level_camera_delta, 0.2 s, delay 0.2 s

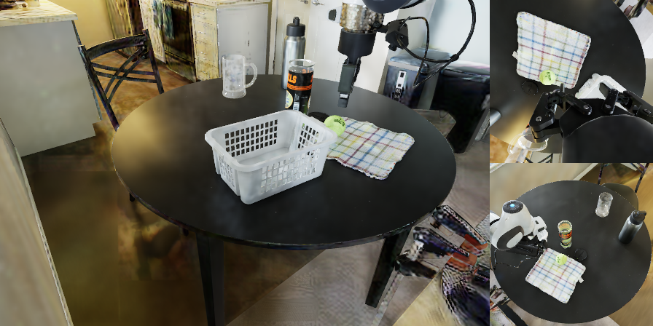R 249 287 708, 1 100 3, -40 4 -92, 87. Camera 461, 0 56 83, 100 0 0

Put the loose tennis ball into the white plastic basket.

R525554603497562501500
